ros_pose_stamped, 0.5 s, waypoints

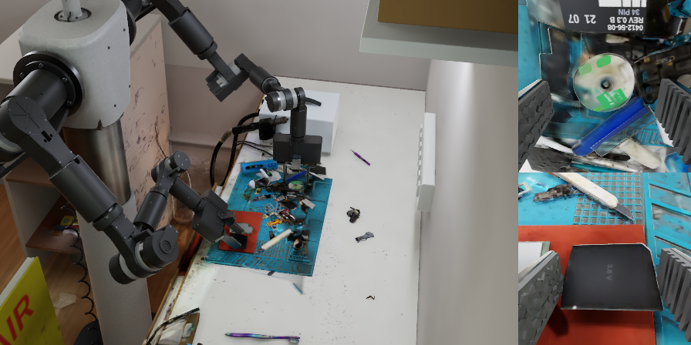R 429 -88 31, 70 6 -71, 8 -100 0, 53. L 549 212 44, 0 -1 -100, -100 -9 0, 63. Camera 785 -1495 1327, -16 79 -59, 98 20 0
right_pose: {position: {x: 0.4289, y: -0.0880, z: 0.0308}, orientation: {x: -0.924, y: -0.038, z: -0.380, w: 0.017}}
right_gripper: {position: 0.0534}
left_pose: {position: {x: 0.5486, y: 0.2124, z: 0.0445}, orientation: {x: 0.739, y: -0.674, z: 0.003, w: 0.002}}
left_gripper: {position: 0.0625}

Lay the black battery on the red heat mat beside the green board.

right_pose: {position: {x: 0.4283, y: -0.0885, z: 0.0269}, orientation: {x: -0.925, y: -0.038, z: -0.379, w: 0.017}}
right_gripper: {position: 0.0658}
left_pose: {position: {x: 0.5488, y: 0.2123, z: 0.0445}, orientation: {x: 0.738, y: -0.674, z: 0.003, w: 0.001}}
left_gripper: {position: 0.0620}
